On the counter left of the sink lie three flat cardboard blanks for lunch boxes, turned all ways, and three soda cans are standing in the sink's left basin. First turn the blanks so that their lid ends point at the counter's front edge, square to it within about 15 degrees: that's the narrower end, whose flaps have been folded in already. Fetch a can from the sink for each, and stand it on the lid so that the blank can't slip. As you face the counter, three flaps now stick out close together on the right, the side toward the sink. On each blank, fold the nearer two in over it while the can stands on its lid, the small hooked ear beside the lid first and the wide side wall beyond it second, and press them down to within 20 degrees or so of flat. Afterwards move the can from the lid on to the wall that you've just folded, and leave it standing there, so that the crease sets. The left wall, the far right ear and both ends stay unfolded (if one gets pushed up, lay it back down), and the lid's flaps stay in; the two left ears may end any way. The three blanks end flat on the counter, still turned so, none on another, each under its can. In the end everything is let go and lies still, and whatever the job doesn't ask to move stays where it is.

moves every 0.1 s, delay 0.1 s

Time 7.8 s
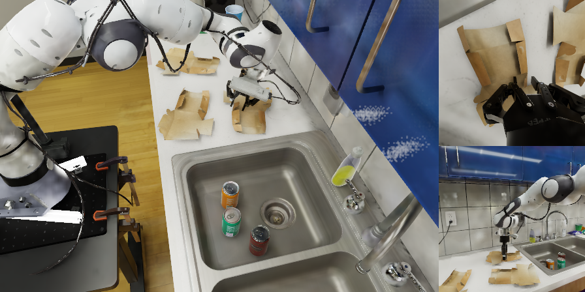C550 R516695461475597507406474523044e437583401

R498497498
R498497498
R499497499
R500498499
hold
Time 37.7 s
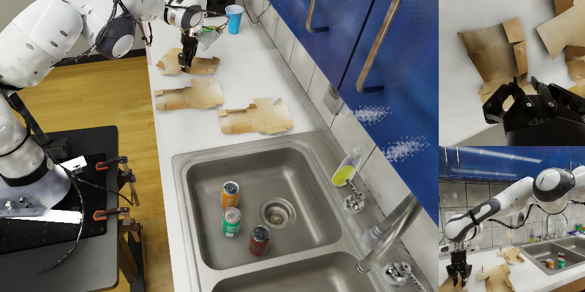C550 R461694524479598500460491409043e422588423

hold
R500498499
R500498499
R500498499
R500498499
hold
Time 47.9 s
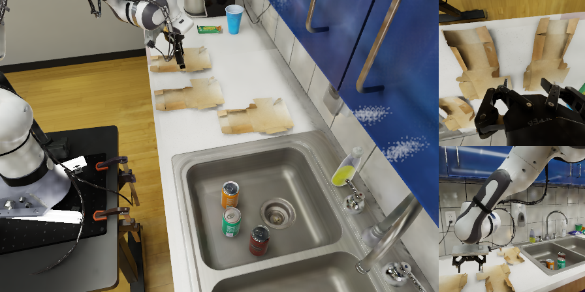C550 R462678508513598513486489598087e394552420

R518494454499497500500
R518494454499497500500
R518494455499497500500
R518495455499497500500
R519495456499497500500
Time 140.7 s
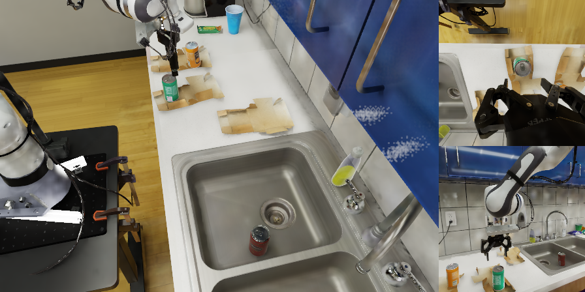C550 R457663475501600500476500597087e394536395

hold
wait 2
R487501499500492500500
R475502497500484500500
R476508497500485500500
R483513498501489500500
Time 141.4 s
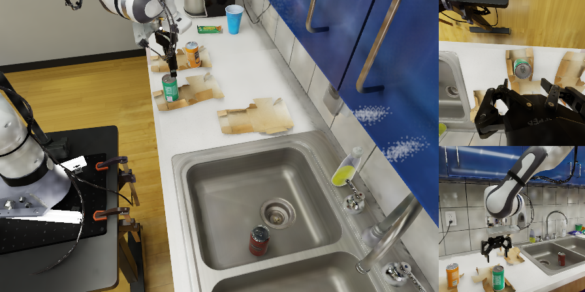C550 R454664474501600500469501595087e393536395

R492519498501494500500
R498523498501496501500
R500524500500497501500
R502521502
R503520503
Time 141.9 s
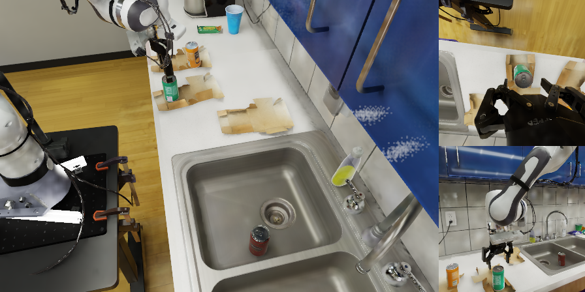C550 R450670473501600500464501593087e393536396

R503517504
R503516504
R503515504
R504512503
R504512503
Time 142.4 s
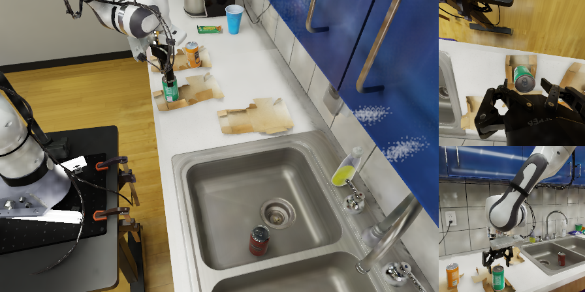C550 R450675473501600500464501593087e395537398

R504513503
R504511503
R504509503
R504507503
R504505503
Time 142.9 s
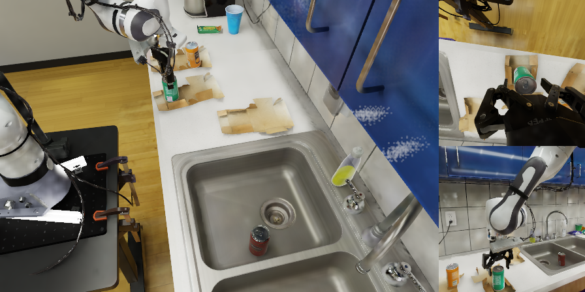C550 R450677473501600500463501593087e396538399

R504504503
R504503503
R504501502
R502500502
hold
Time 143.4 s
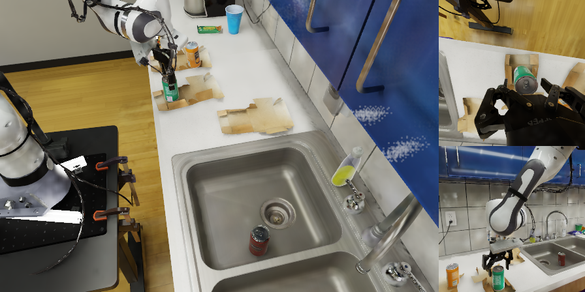C550 R451678474501600500463500593087e397539400

hold
R498499501
R498499500
hold
hold
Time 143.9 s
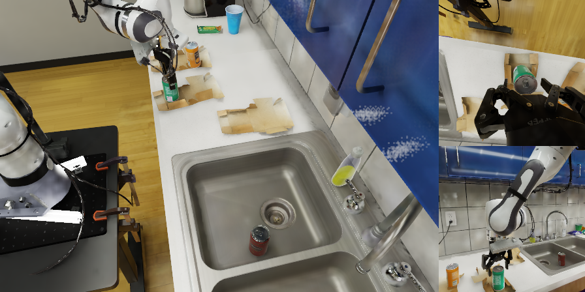C550 R451678474501600500462500593087e397539400

hold
R499500499500500500460
R499500499500500500460
R499500499500500500460
R499500499500500500460
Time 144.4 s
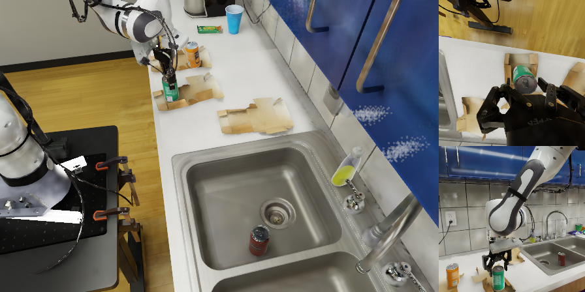C550 R451678474501600500462500593075e397539400

R499500499500500500460
R499500499500500500460
R499500499500500500460
R499500499500500500460
hold
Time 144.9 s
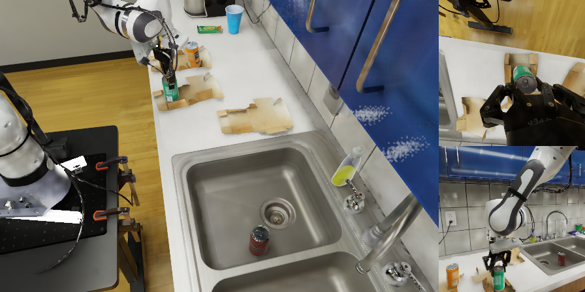C550 R451678474501600500462500593058e397539400

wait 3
R499488499
R499476500
R508469502
R518463504
R532469507
R541478509
R547488510
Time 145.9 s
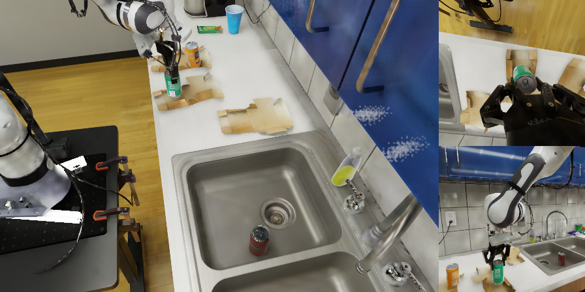C550 R456671474502600500462501592058e397538398

R550496512
R552501514
R552504516
R550504516
R546503515
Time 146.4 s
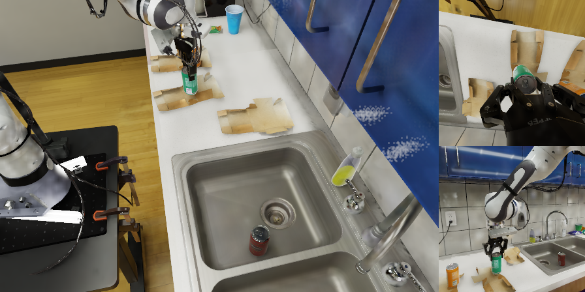C550 R472669476502600500462500593058e403542400

R540501514
R528505512
R517508510
R509511509
R506511507
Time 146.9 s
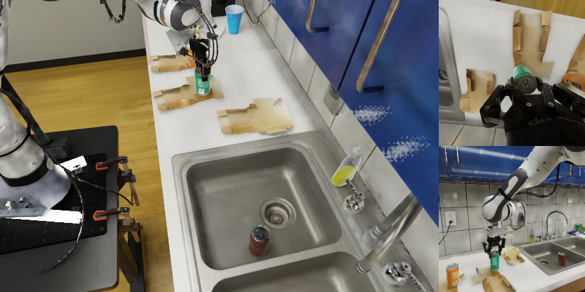C550 R483672478501600500462500593058e410548403

R506508507
R506507507
R507506508
R507504508
R508504509
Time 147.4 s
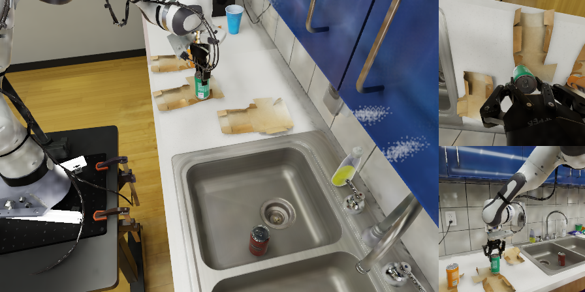C550 R482677477499600499462501593058e411550404

R508504509
R508502509
R508501508
R508500508
R508500508
R508500508
R508500508
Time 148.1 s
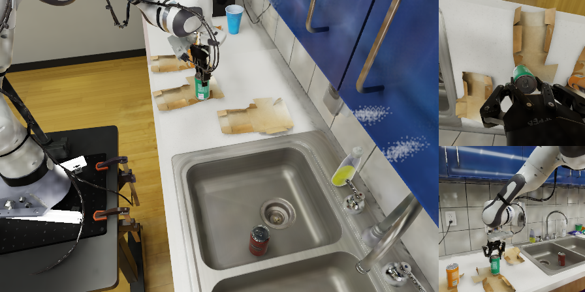C550 R482678478499600499462501593058e412551405

R506501507501500499530
R504501505501500499530
R502501504501500500530
R500501501500500500522
R498501499500500501514
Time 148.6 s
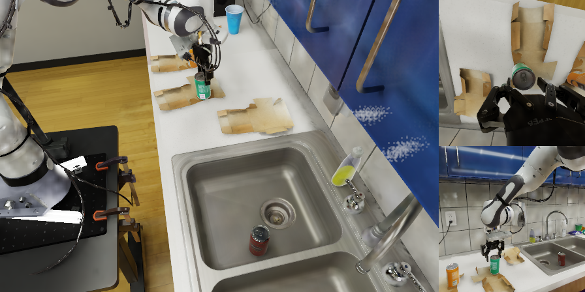C550 R484677480501600501462500593078e412552406

R498502498499500501505
R498501498
R498501498
hold
hold
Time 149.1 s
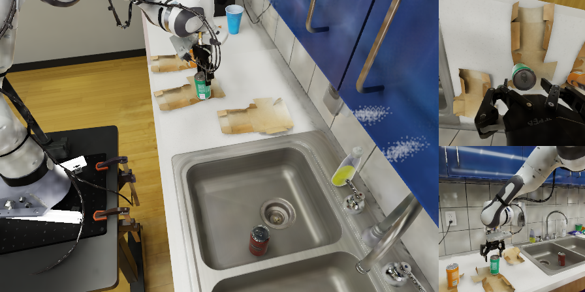C550 R484678480501600500462500593087e412552406

hold
hold
hold
hold
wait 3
R501478499
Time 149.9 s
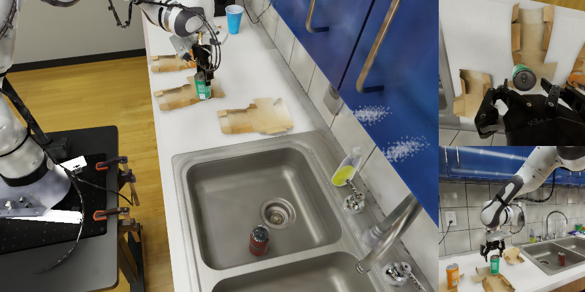C550 R484678480500600500462500593087e412552406

R501456499
R504453487501499499500
R506458474501497499500
R507477460501496500500
R507494450500495501500
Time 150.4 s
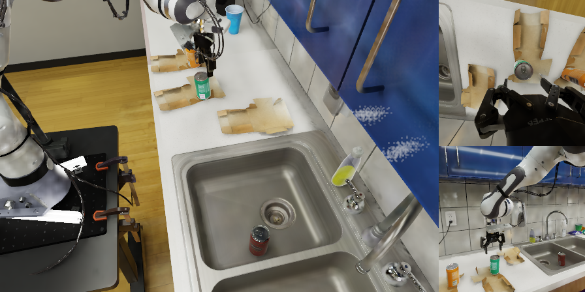C550 R487667478501600500461501592087e410548403

R506504446500495501500
R506507447501495500500
R507506449502494500500
R507505451503494499500
R507504451503494499500
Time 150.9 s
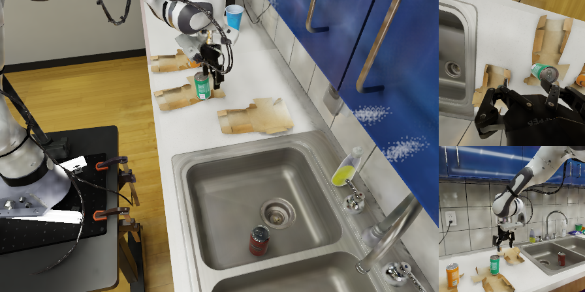C550 R492668460499600498455501589087e411545397

R507504452503494498500
R507504452502494498500
R507504453502494498500
R508504453502494498500
R508504453503494498500
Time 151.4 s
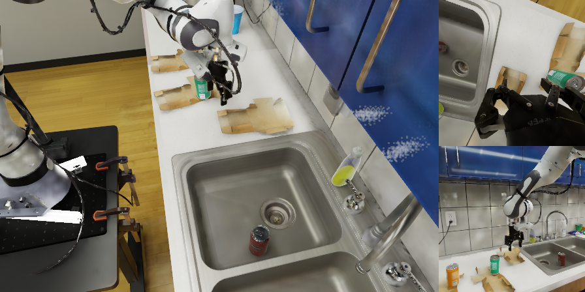C550 R498671442498600498448501585087e412543391

R508504453503494498500
R508504453503494498500
R508505454502494497500
R509505455502494497500
R508506455502494497500
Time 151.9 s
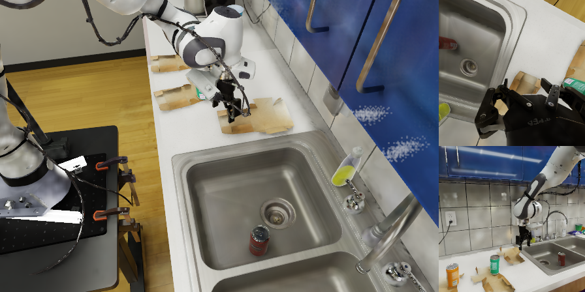C550 R503674424498600499442500581087e414543385

R509506455502494498500
R509506455502494498500
R510507456502494498500
R511509456502494497500
R512511457502494497500
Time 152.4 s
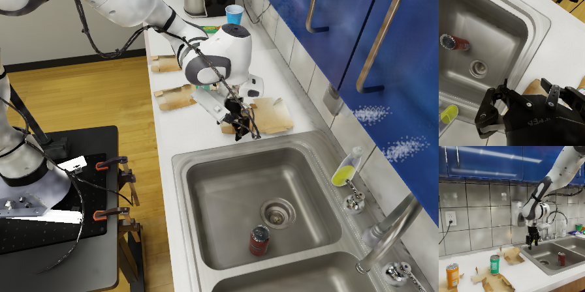C550 R507676407498600498436500577087e416543380

R513514457502494497500
R513515458502494498500
R514515458502494498500
R515515458502494498500
R518515458502494497500
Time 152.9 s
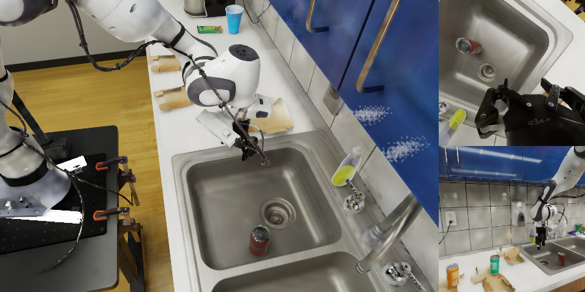C550 R511680390498600499430499572087e419544375

R520515458502494497500
R521515458502494497500
R521515458502494497500
R521515458502494497500
R521515458501494497500
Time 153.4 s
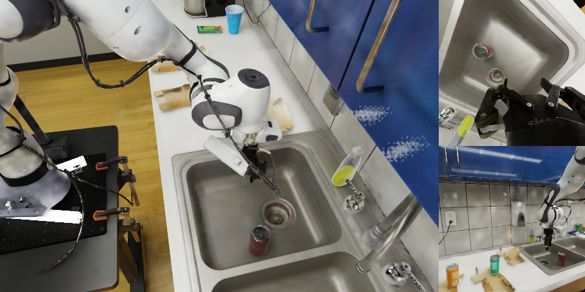C550 R516685373498600500425499566087e423547369

R522515459501494497500
R522515459501494497500
R522516458501494497500
R522516457501494497500
R518513470501496498500
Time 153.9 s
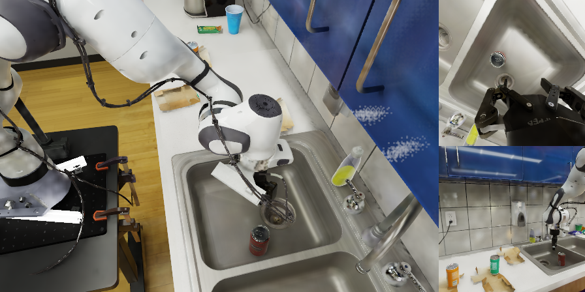C550 R521689356498600500420499560087e428552363

R517512473501496498500
R515510476501496498500
R514509477501496498500
R511507482501498499500
R510507484501498499500
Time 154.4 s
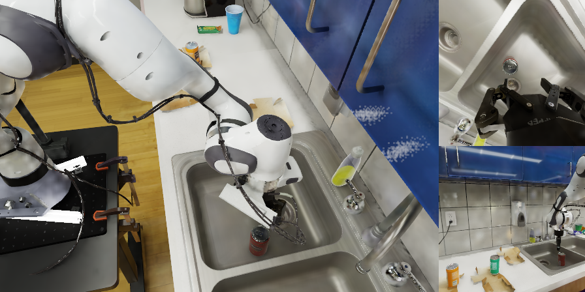C550 R525692346499600500418500557087e431556358

R509506487
R508506488
R507506489501498499500
R506505489
R506505490
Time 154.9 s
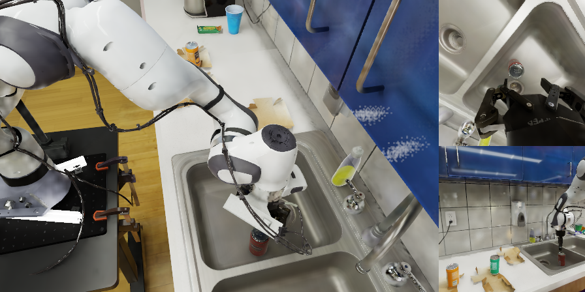C550 R527693341499600500417500555087e433559356

R506504490501498499500
R506504491
R505504493
R504503496
R503503499
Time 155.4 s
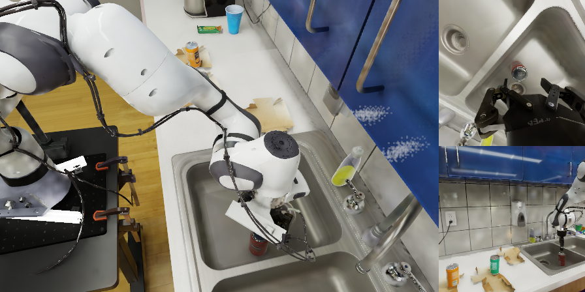C550 R529694337500600500416500554087e433560355

R502502500
R502502500
R502502500
R502502500
R502502500
hold
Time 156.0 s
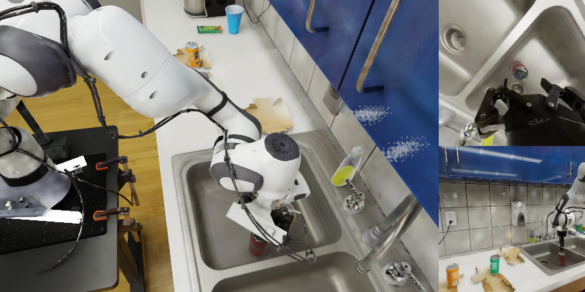C550 R529695337500600500416500554087e434560354

hold
hold
hold
hold
R501511496500495500500
R502521493500490500500
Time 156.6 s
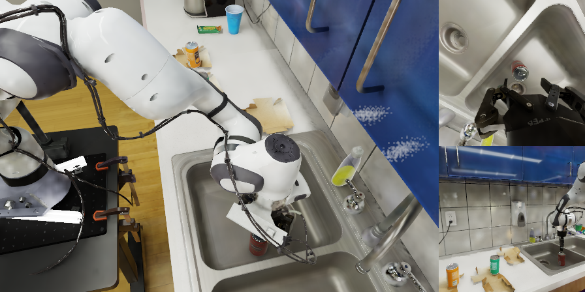C550 R529695337500600501415499553087e434561353

R502521494500491500500
R503525495500495499500
R504524498
R504522499
R504518500
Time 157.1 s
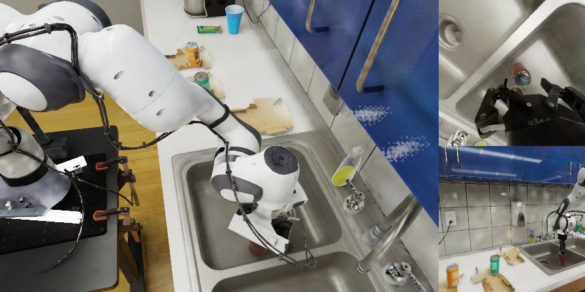C550 R529703336499600501412499547087e436565351

R504515500
R503512499
R503511499
R503510499
R503508499
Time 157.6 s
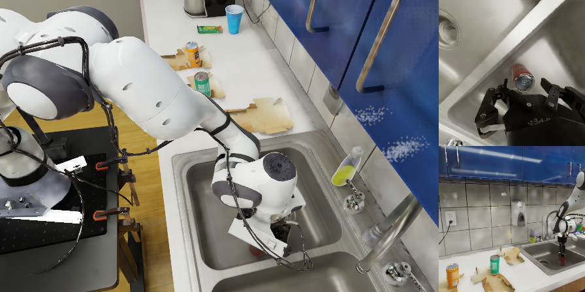C550 R529708336499600501411499546087e438569351

R503508499
R502509499
R502507499
R502505499
R502502499
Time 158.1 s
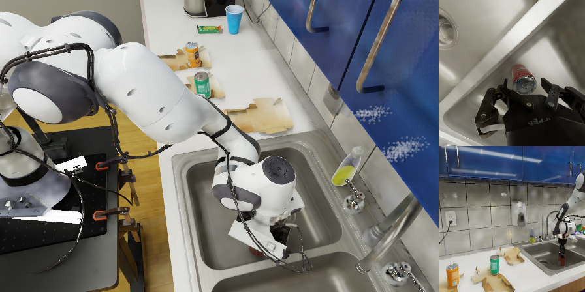C550 R529711336499600501411499546087e439571351

R502501499
hold
hold
hold
hold
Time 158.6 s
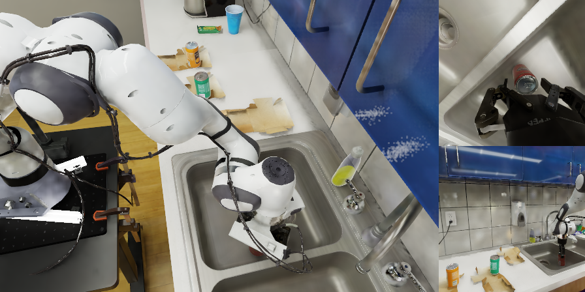C550 R530711336500600501411500546087e440571351

hold
R499500500500500500460
R499500500500500500460
R499500500500500500460
R499500500500500500460
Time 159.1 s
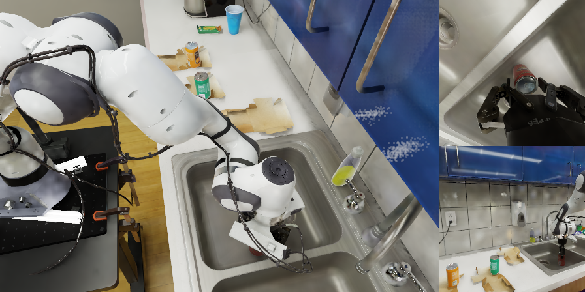C550 R530712336500600501411500546070e440571351

R499499500500500500460
R499500500500500500460
R499500500500500500460
R499499500500500500460
hold
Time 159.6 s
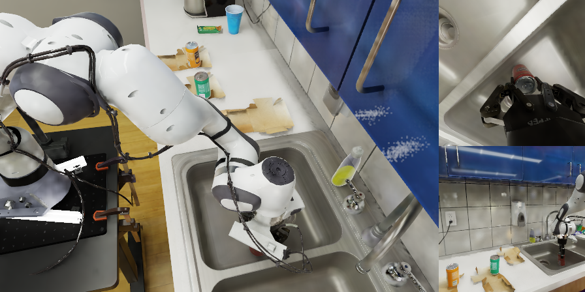C550 R530712336500600501411500546058e439571351

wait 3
R499488500
R499477500
R499456500
R499436500
R495421501
R491414503
R488414505
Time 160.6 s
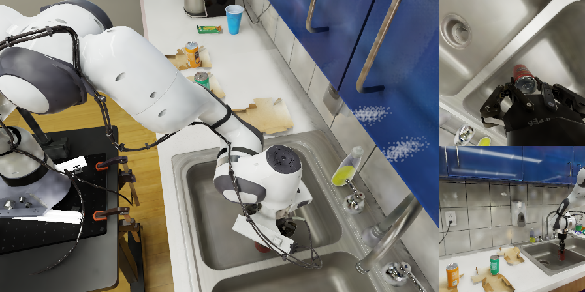C550 R533698335502600500411502546058e436564351

R486417507501499503490
R485428514501500503490
R485438520
R485452530501505502490
R485461538501510502490
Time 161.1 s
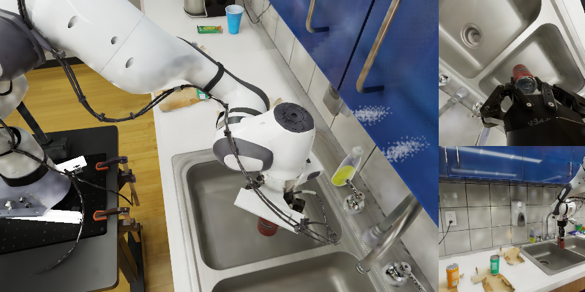C550 R532672337502600501411502546058e426551354

R485470546500513502490
R484476550500514502490
R484480552500514502490
R484481550500514502490
R484482549500514502490
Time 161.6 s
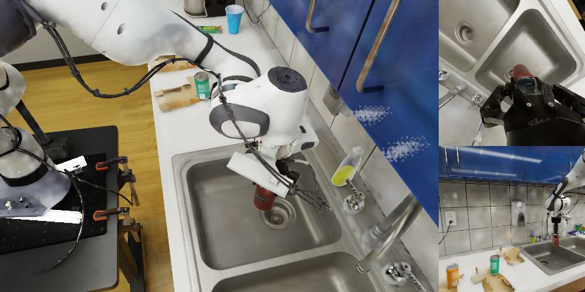C550 R530666353502600501417501556058e422546360

R485482548500515502490
R485483548500515502490
R485484548500514502490
R485485548500514502490
R485485547500514502490
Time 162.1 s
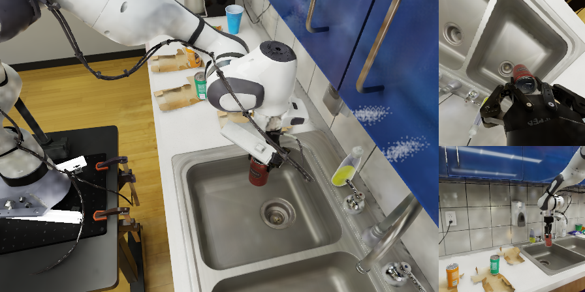C550 R528664369502600501425501566058e420544365

R485486547500515502490
R486487547500515502490
R486488547500514502490
R486489547500514502490
R486489547500514502490
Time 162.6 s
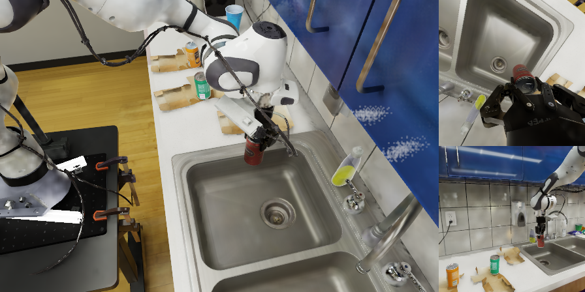C550 R525663388502600501437500578058e418543371

R486489547499514502490
R487490547499515502490
R488490547499515501490
R490490546499514501490
R492491546499514501490
